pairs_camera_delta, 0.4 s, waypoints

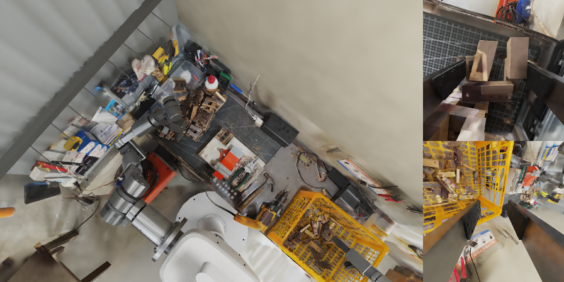R 517 411 1143, -38 -39 84, -65 -53 -54, 40. L -231 -46 1535, -14 42 90, -91 -42 6, 80. Camera 1533, 0 -15 -99

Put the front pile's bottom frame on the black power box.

R: position x=+1 y=+1 z=+2 rotation rx=-0.2 ry=+0.1 rz=+0.2 | L: position x=+3 y=+7 z=-41 rotation rx=-4.9 ry=+3.0 rz=+1.7 grip=-41
